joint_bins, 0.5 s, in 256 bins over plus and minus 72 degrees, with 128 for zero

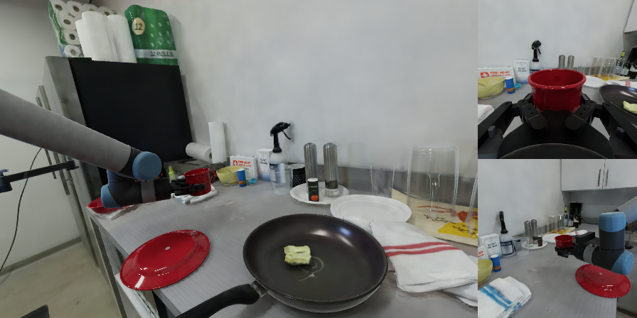R joints -172 -69 105 -30 120 181, 661 103 158, 92 -37 -11, -37 -93 4, 82. Camera 272 -533 392, 66 71 -22, 70 -70 -14

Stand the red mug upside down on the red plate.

128 128 128 128 127 25 125
